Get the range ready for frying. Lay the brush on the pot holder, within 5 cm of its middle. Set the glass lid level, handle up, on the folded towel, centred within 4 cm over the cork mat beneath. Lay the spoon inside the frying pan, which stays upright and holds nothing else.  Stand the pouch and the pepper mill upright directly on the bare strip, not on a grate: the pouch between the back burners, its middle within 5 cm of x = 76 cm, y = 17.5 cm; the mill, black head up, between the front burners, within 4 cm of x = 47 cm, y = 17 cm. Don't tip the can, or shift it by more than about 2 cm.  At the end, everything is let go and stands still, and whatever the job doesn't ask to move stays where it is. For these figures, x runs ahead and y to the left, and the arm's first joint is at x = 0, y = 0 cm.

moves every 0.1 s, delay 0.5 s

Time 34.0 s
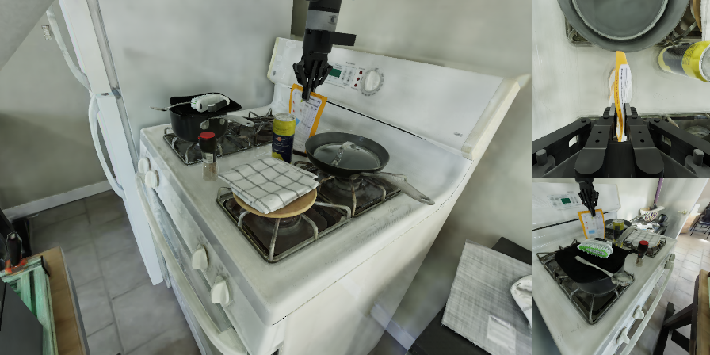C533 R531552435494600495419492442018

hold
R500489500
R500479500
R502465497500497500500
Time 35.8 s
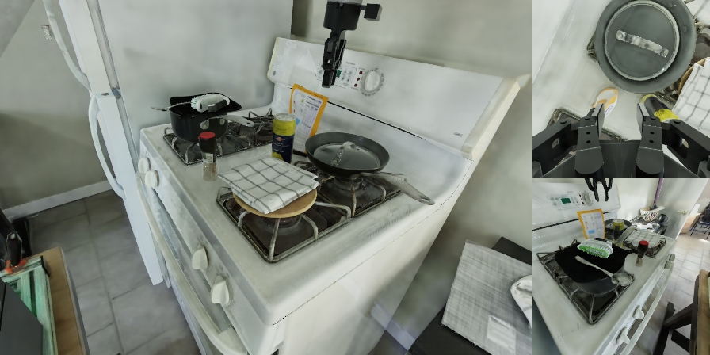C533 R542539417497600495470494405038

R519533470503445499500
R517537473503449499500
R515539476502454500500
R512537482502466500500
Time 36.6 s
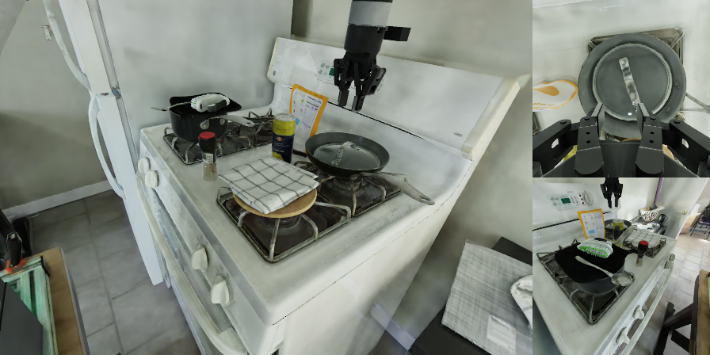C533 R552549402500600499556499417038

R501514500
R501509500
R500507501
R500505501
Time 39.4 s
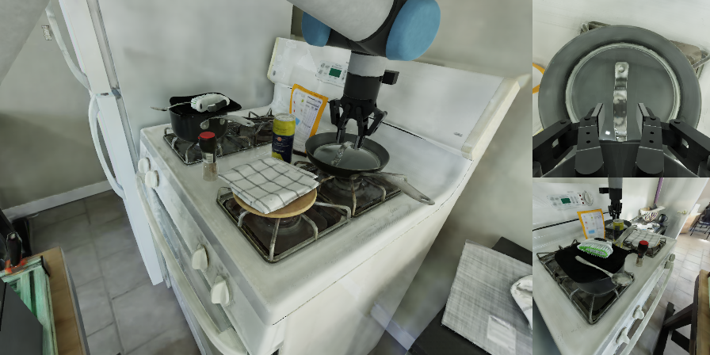C533 R554570399501600500573499432038

R499502499500500501462
hold
R500500499500500500476
R500500499500500500485
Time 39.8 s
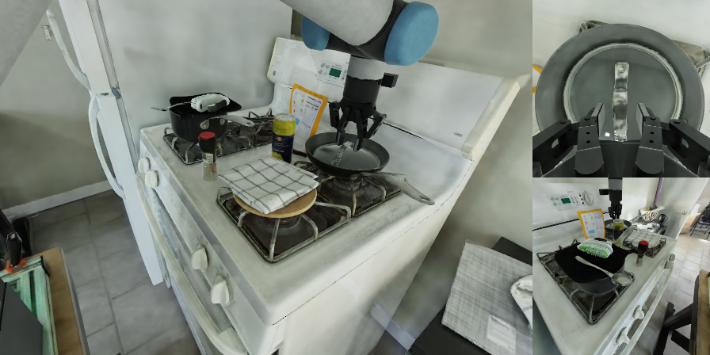C533 R554571399501600500573499432038

R500500499500500500485
R500489499500500500485
R500479499
R499461498
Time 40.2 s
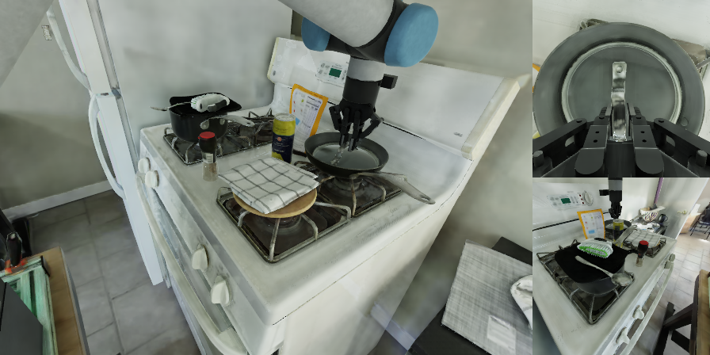C533 R554571399500600500573500432015

R498445498
R490447492
R483453486
R470466469
R459477454
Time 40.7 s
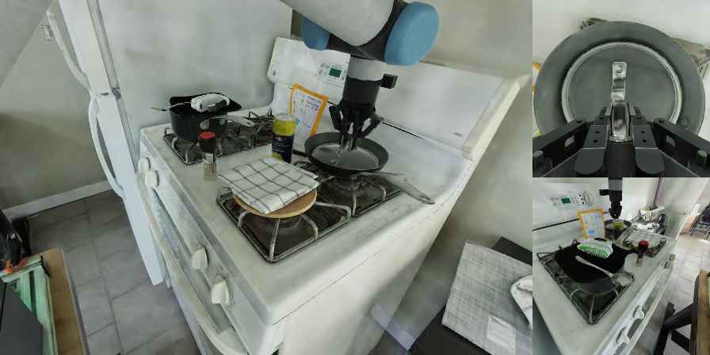C533 R553570399499600499573500432015

R446485441
R437490433
R424492438
R414494446
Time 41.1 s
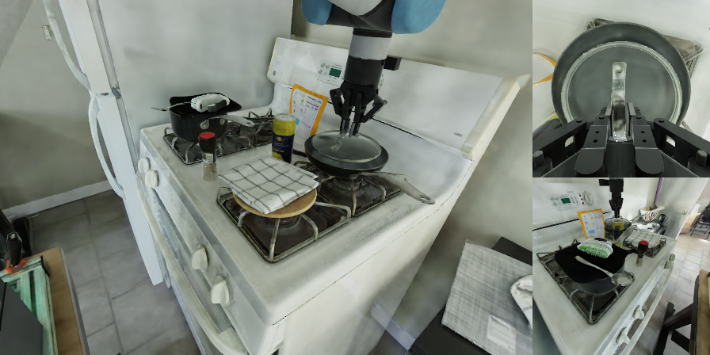C533 R550559396499600499573500432015

R412499455
R414504461
R431515468
R447525474
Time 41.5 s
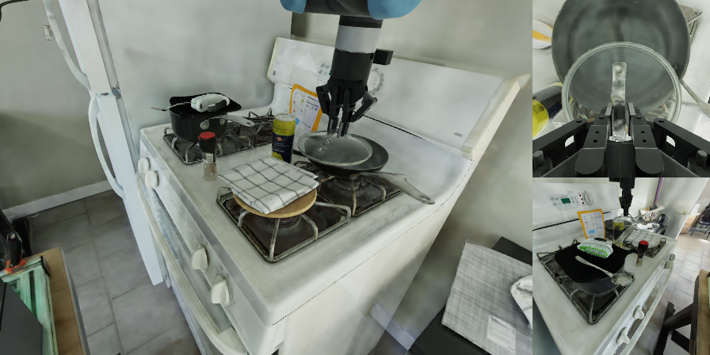C533 R537557382499600499573500432015

R466529482
R481530489
R491525494
R497520497
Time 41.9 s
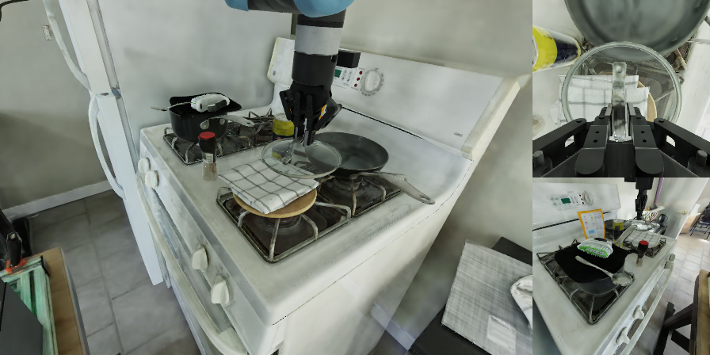C533 R516558371499600499573500432015

R499513499
R501507499
R501503500
hold
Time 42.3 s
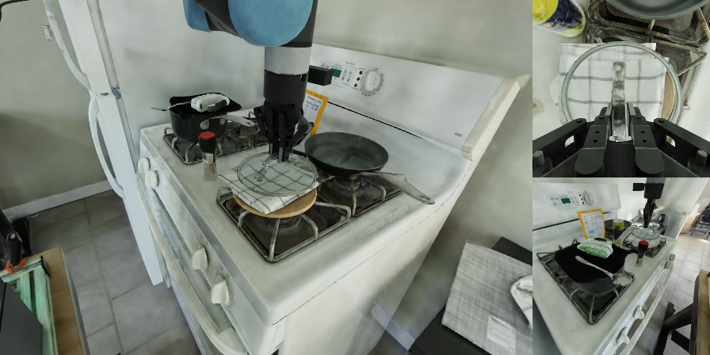C533 R509564367499600499573500432015

hold
hold
hold
hold
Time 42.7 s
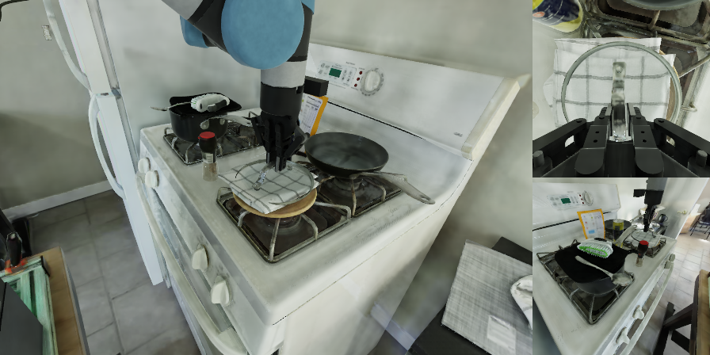C533 R508568367500600500573500432015

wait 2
R500499500500500500521
R500499500500500500521
R500499500500500500521
R500499500500500500521
R500499500500500500514
hold
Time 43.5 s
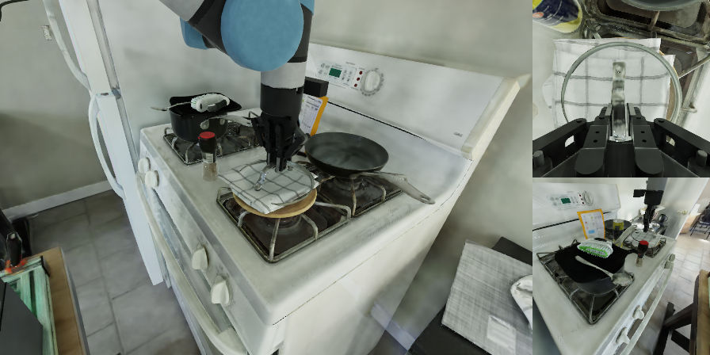C533 R508569367500600500573500432015

hold
hold
R500489500
R501479500
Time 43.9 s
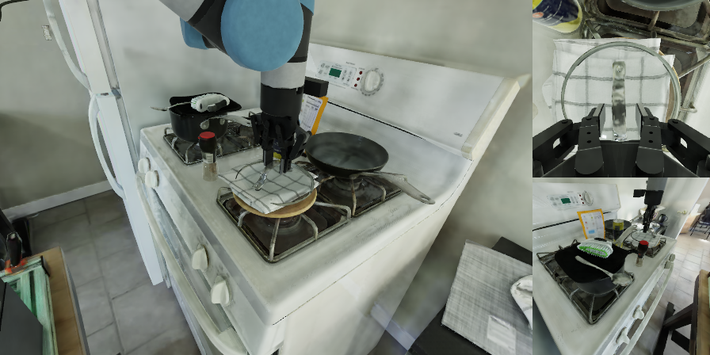C533 R508569367500600500573500432035

R497463504
R492450508
R479446522
R467445535500501500500
R454449549
R444454560
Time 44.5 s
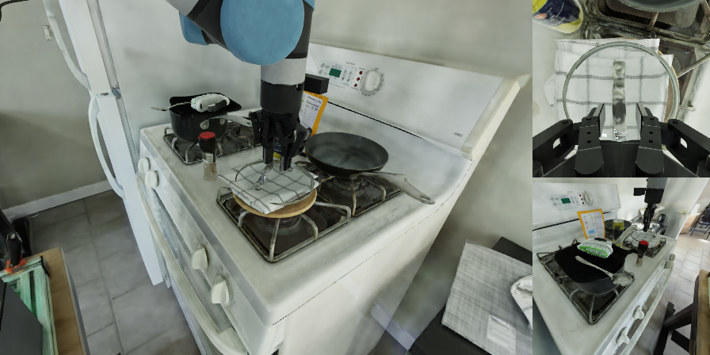C533 R508565367500600500573500432036

R437463567500501500483
R432471572500501500483
R429481575500502500483
R427488576
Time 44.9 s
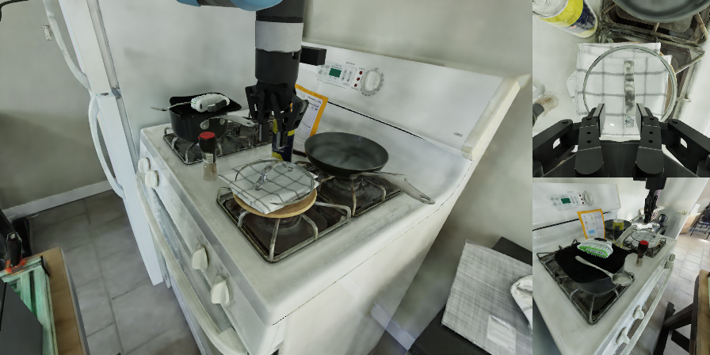C533 R504554371500600500573500432036

R426493577
R426498578
R425500578500501500500
R425501578
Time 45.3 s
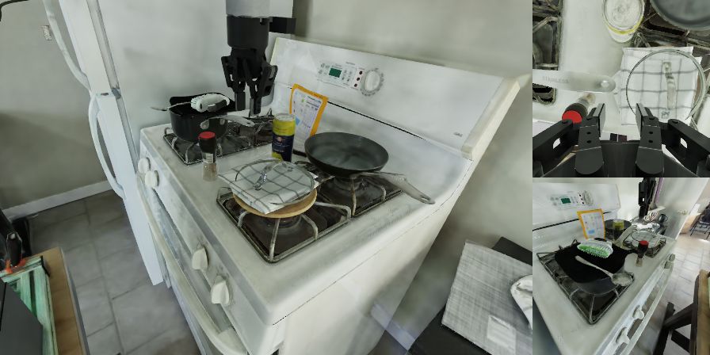C533 R488544388500600500572500431023

R425502578500502500500
R426502577
R434506569
R442509560
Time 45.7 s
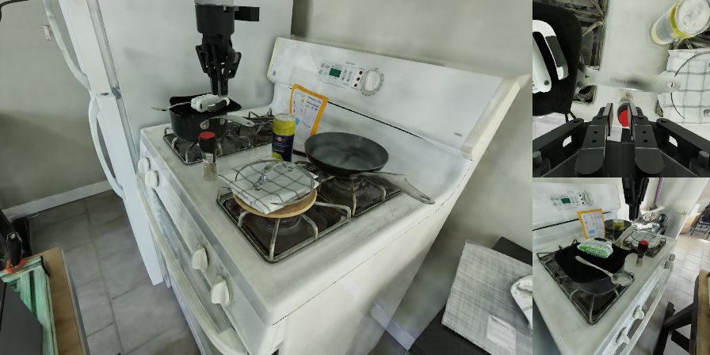C533 R470542406500600500571500430019

R457516544
R469521531
R481522519
R489521511
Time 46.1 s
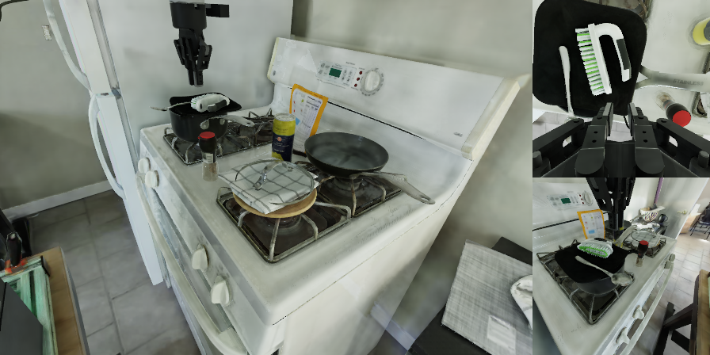C533 R453542425501600500570500429019

R494516506
R497512503
R498509501
R498506500
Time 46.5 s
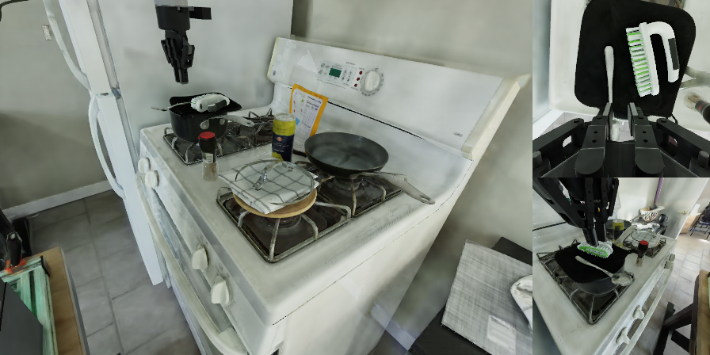C533 R444544434501600500570500428019

R498505500
R498503500
hold
hold
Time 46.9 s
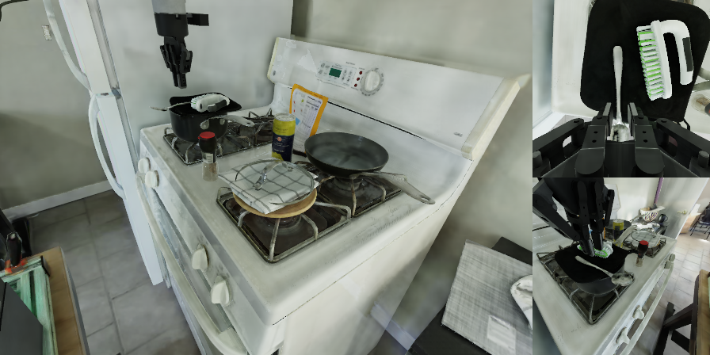C533 R442547436501600500570500428019

hold
hold
hold
R500506500
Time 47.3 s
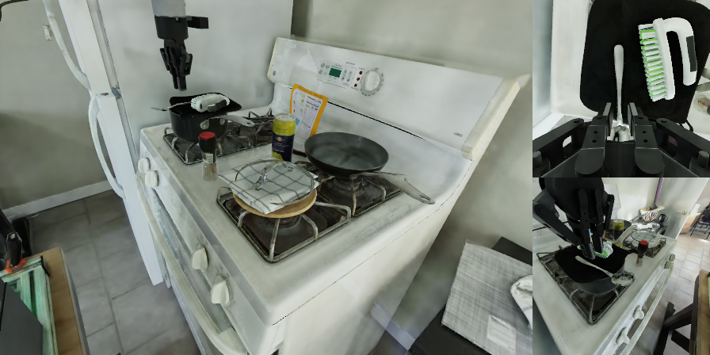C533 R441549436501600500570500429019

R500513501
R500519501
R500522501
R500520501
R500518501
R500513501
R500508501
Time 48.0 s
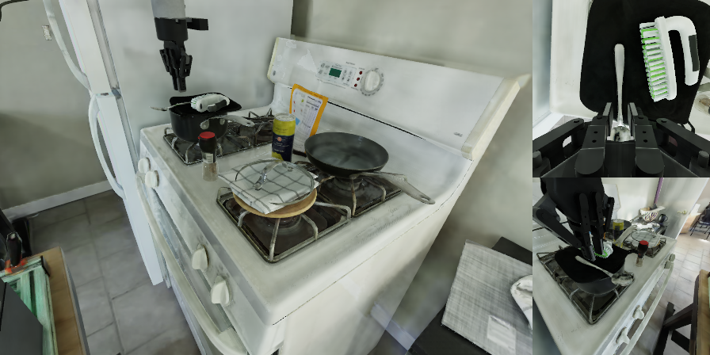C533 R441551436500600500570500429019

R500505500
R500502500
hold
hold
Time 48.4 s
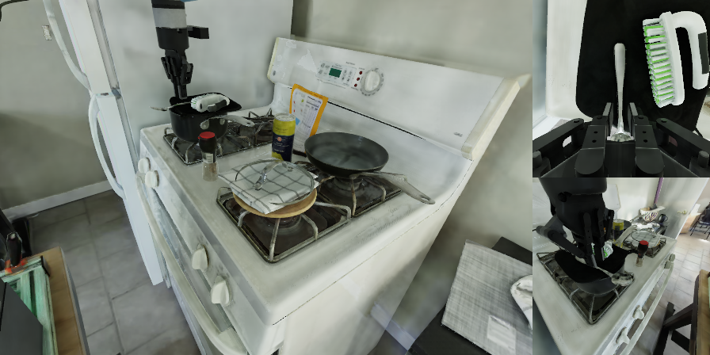C533 R441555436500600500570500429019

hold
R500502500
R500503500
R500503500
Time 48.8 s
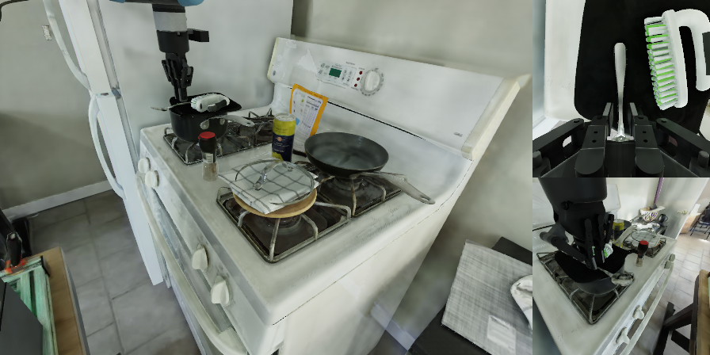C533 R441556436501600500570500429019

R499504500
R499504500
R499504500
R500503500
R500503500
R500503500
R500503500
R500504500
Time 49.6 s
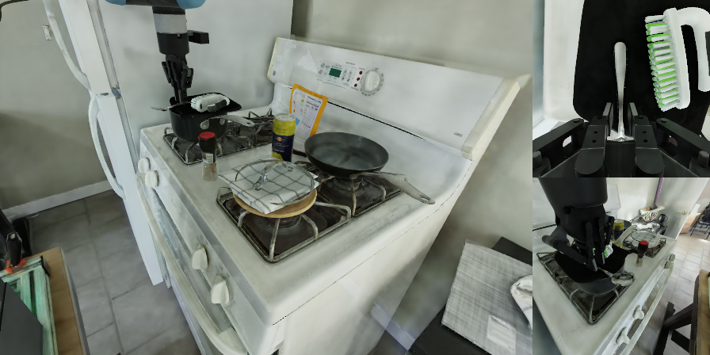C533 R441558436501600500570500429019

R500504500
R500503500
hold
hold
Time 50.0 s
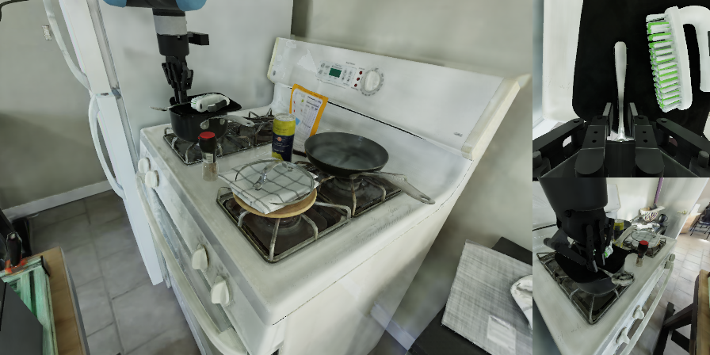C533 R441558436501600500570500429019

hold
hold
R500500500500501500481
R500499500500501500481
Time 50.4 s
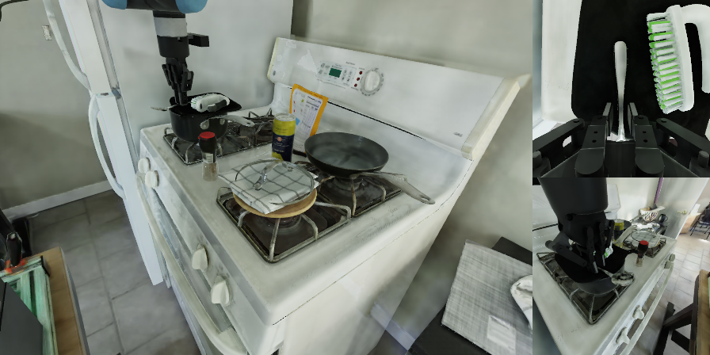C533 R441559436501600500570500429019

R500499500500501500481
hold
R500499500500500500494
R500499500500500500494
R500499500500500500494
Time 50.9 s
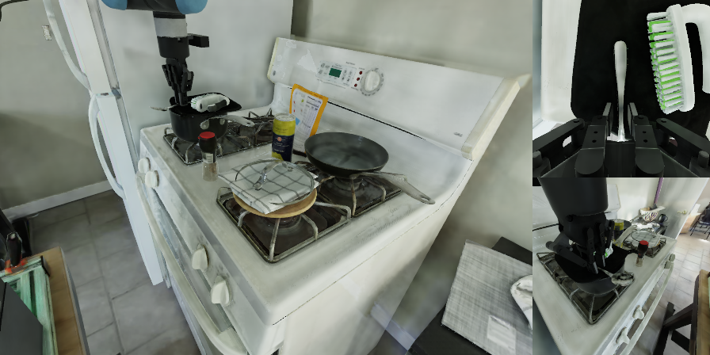C533 R441559436501600500570500428019

R500489501
R500479501
R508463498
R516451495
R536446488
R554445481
R572454475
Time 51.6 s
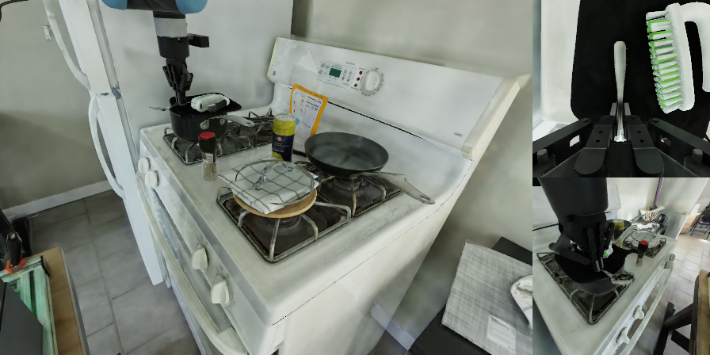C533 R441559436500600500569499428006

R584462470
R593473467
R597481465
R600488464
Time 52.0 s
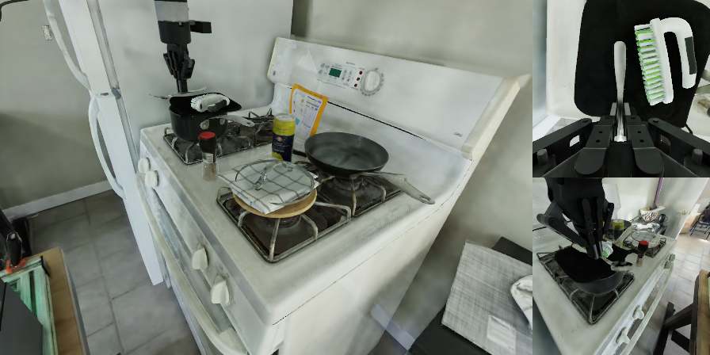C533 R446548435500600499569499428006

R601493463
R602497463
R602498463
R602499463
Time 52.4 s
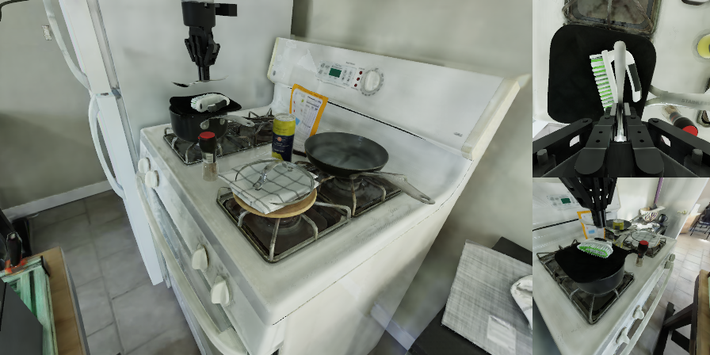C533 R466540428500600500569500428006

R602500462
R602503462
R602505462
R600517463
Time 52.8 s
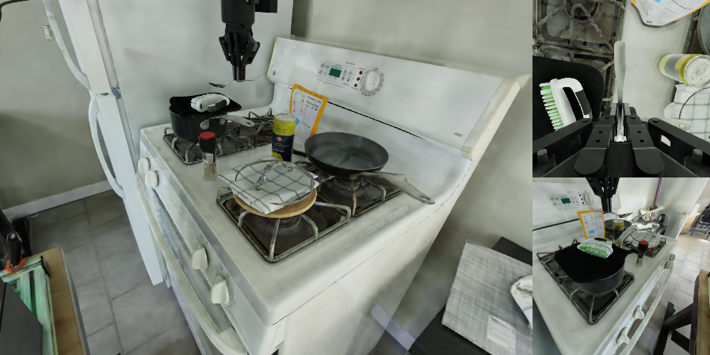C533 R490538420500600500569500428006

R597527464
R588545468
R580559470
R570572474
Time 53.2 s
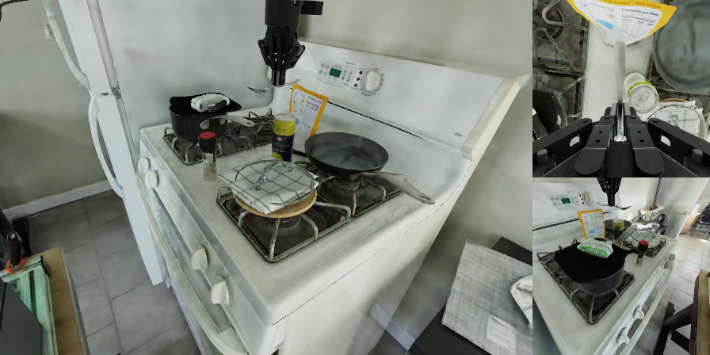C533 R514538412500600500569500428006

R562581477
R547579483
R534576487
R521563492
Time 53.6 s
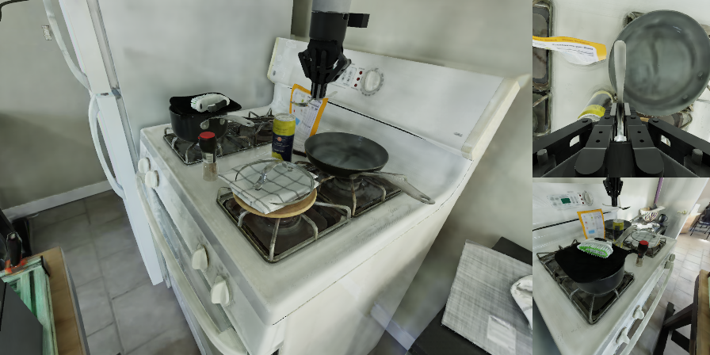C533 R534544405500600500569500428006

R512552495
R506539497
R503529497
R502519498
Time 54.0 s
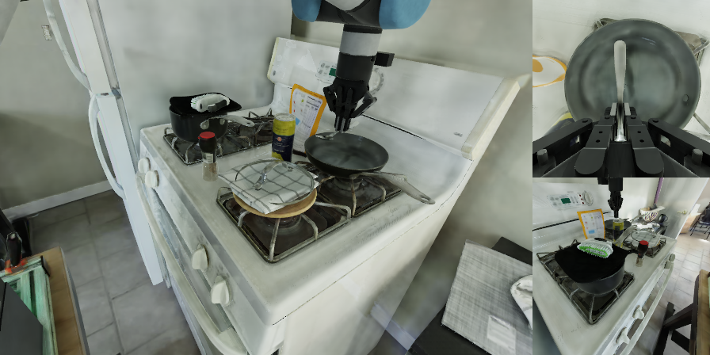C533 R550564399500600500569500428006

R501512498
R501508498
R501505498
R501504498
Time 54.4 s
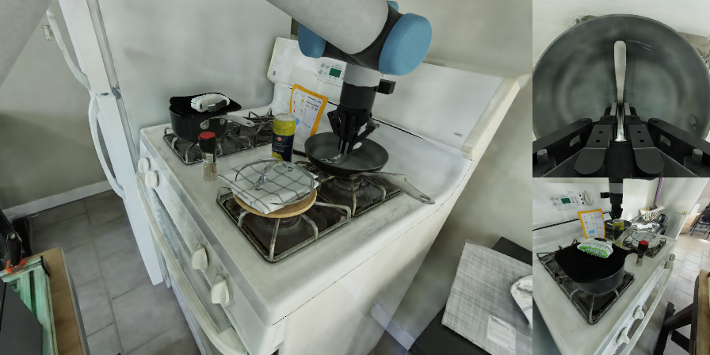C533 R553576398500600500569500428006

R501503498
R501502498
hold
hold
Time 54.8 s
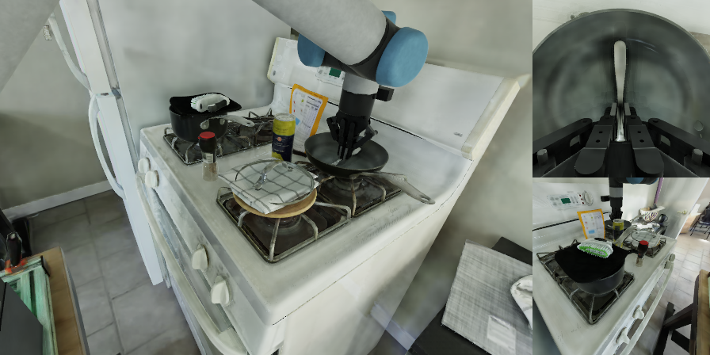C533 R553578398500600500569500428006

hold
hold
hold
R499500501500500500516
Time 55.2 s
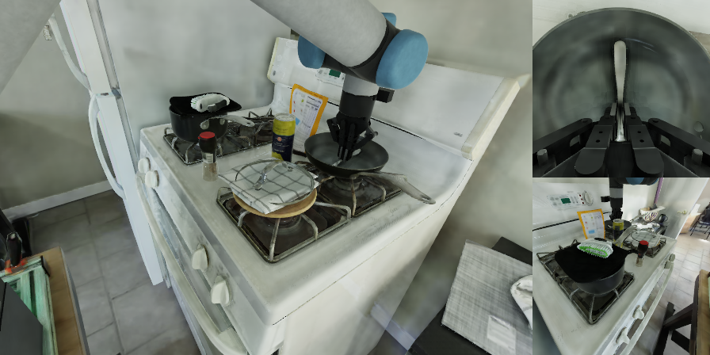C533 R553579398501600500569500428006

R499500501500500500516
R499500501500500500516
R499500501500500500516
R499500501500500500506
R500499501
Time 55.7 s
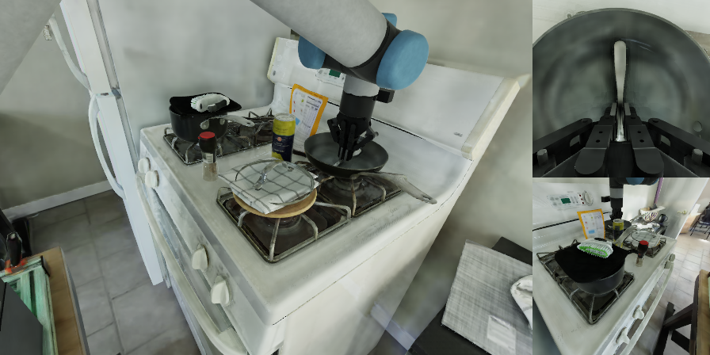C533 R553579398500600500569500428006

hold
hold
R500490501
R500481500
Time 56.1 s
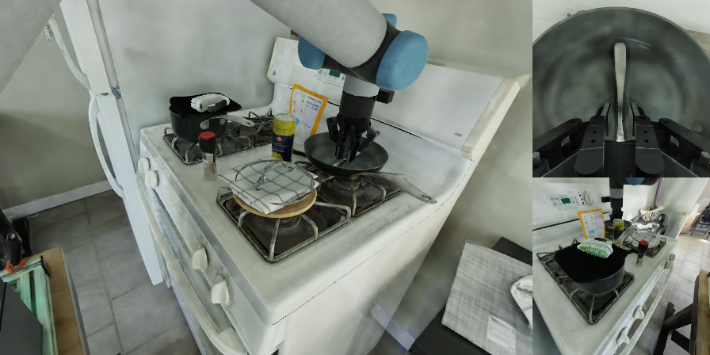C533 R553579398500600500569500428022

R499462499
R498444498
R493427495
R488416491
R482411487
R478409483
R478418483
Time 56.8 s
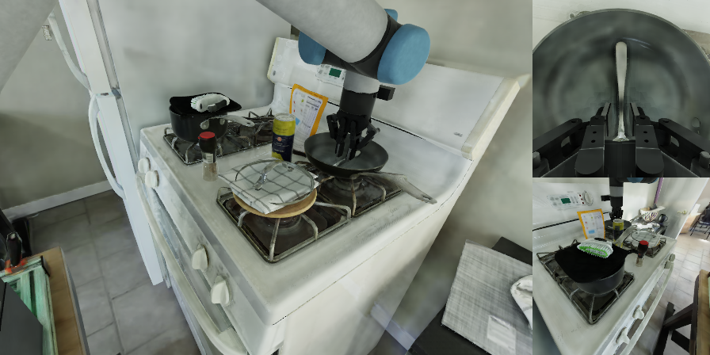C533 R553576398500600500569500428022

R480428484
R484442487
R487454489
R491465492
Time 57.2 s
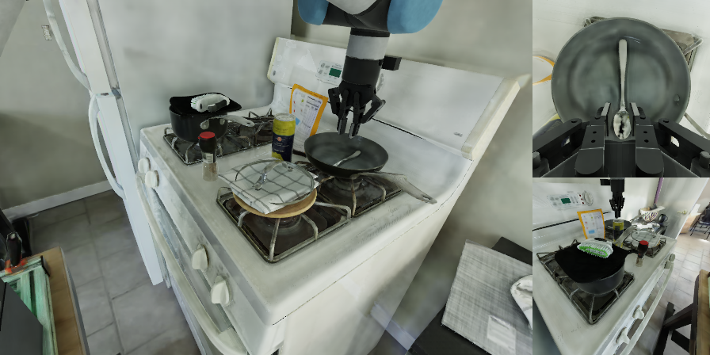C533 R549556396500600500569500428022

R494473493
R497481495
R499486496
R500490497
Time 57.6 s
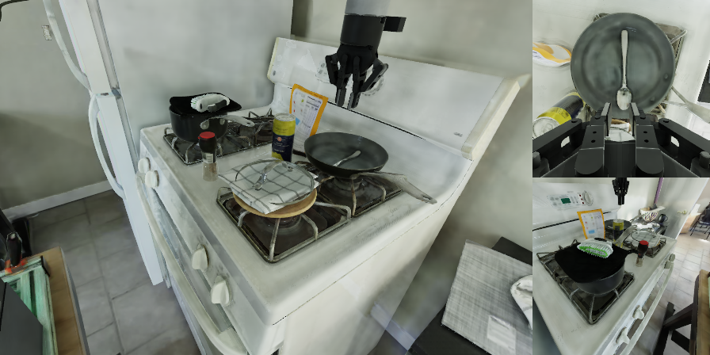C533 R544540392500600500569500428022

R501492498
R501494499
R501496499
hold
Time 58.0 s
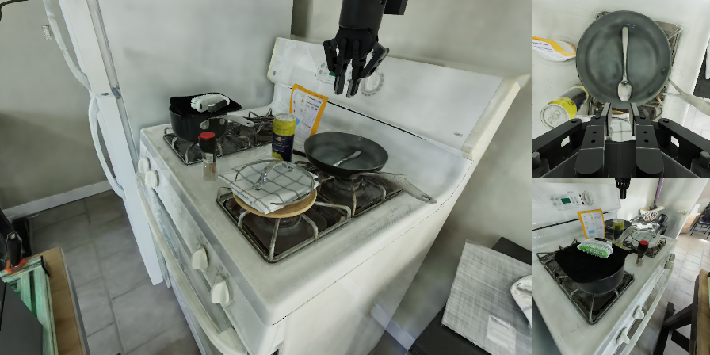C533 R543535391500600500569500428022

hold
hold
hold
R500502501
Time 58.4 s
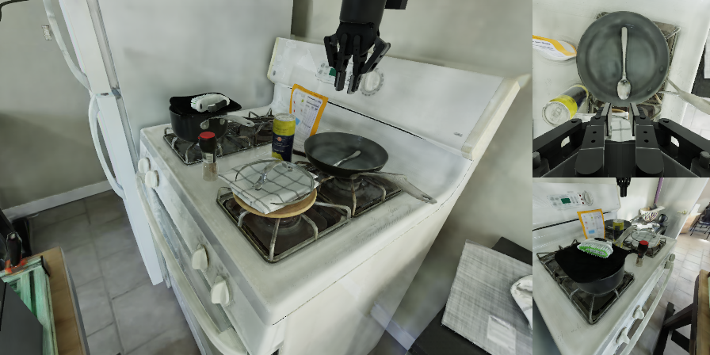C533 R543533391500600500569500428022

R500502501
hold
hold
hold
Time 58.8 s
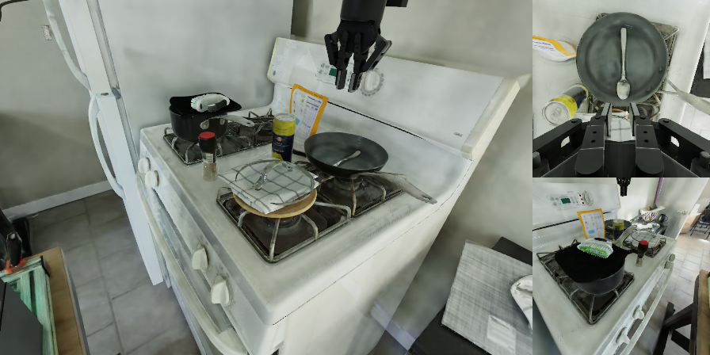C533 R543533391501600500569500428022

hold
hold
hold
hold
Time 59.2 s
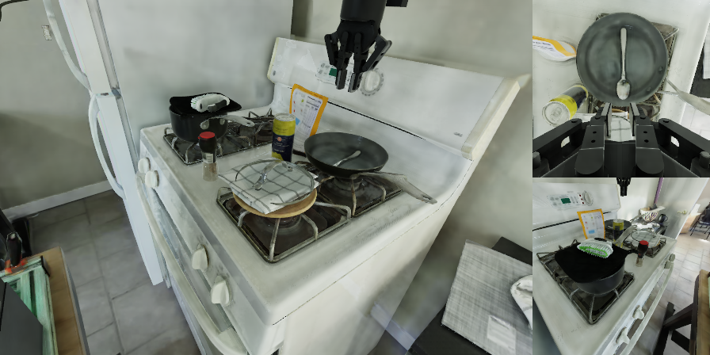C533 R543533391501600500569500428022

hold
hold
hold
hold
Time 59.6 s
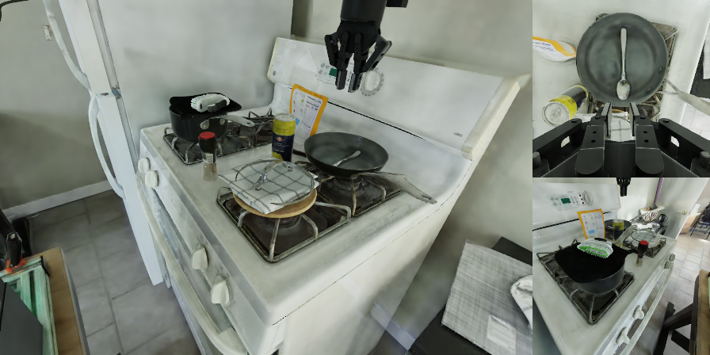C533 R543533391501600500569500428022

hold
hold
hold
hold
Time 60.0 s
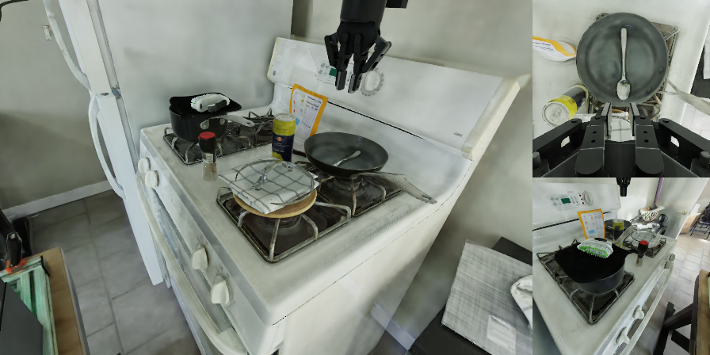C533 R543533391500600500569500428022

done
